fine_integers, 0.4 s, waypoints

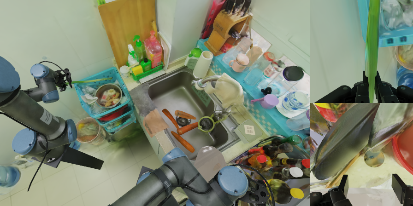R 100 -654 176, 0 -44 -90, -100 0 0, 65. L 404 456 37, 30 24 -92, -74 -55 -38, 10. Camera 26 -315 945, 43 14 -89, 31 -95 0
10043,-65442,17577,19701,-19683,4564,6454,40408,45570,3705,-24864,12393,-2279,1035

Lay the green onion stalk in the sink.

10056,-65433,17598,19691,-19691,4568,6440,39571,46412,5883,-25247,11999,-5085,3
